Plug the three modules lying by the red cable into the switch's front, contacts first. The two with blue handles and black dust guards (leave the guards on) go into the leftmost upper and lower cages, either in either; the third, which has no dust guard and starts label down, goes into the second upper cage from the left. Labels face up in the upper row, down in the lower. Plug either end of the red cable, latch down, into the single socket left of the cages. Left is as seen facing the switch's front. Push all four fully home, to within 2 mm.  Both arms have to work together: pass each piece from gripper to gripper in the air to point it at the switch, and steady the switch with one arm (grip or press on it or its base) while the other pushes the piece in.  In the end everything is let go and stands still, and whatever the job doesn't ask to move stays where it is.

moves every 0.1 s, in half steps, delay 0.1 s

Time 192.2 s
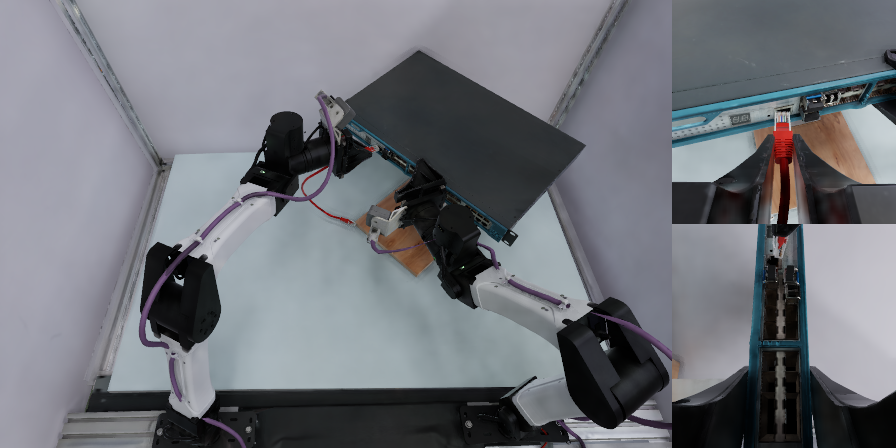C556 R539662392462496593503400497042 L516658403587512548549500413013

R490500498 L508484522516484494490
R492500499 L507486520519480489490
R492498499 L507488518524474485490
R492500499 L507490518527468480490
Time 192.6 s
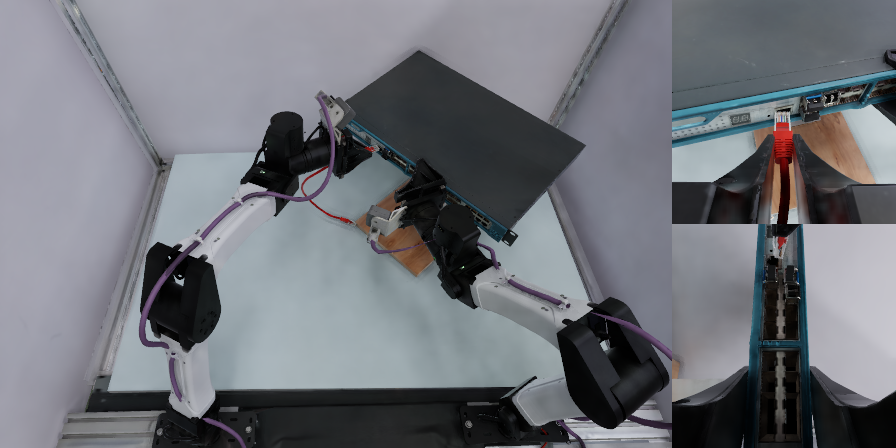C556 R539662392462496593503400497042 L516659403586511549549500413013

R492500499 L507488518529464475490
R492500499 L506486516528462471490
R492500499 L506482516528460471490
R492500499 L503480516527460470490
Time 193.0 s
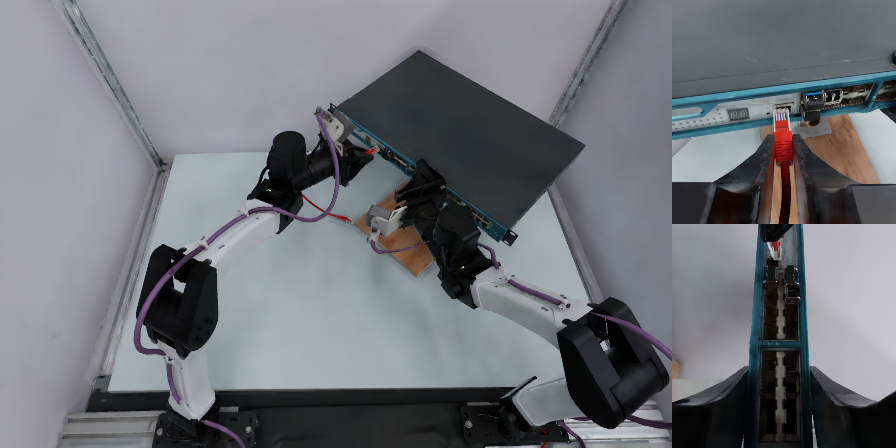C556 R539662392462496593503400497042 L517661402581500559559504419013

R493498498 L503478516525462471490
R492500499 L502478514525464471490
R492500499 L503482513520472478490
R492500499 L503484510514480483490
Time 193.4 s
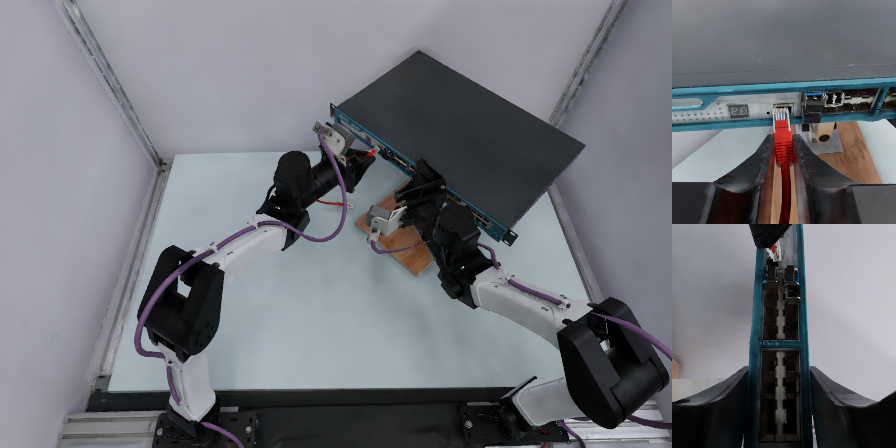C556 R539662392462496593503400497042 L518661402574490566567505426013

R492500499 L508488509511488488490
R492498499 L511492507508494491490
R492500499 L511492507508494491490
R492500499 L511492507508494491490
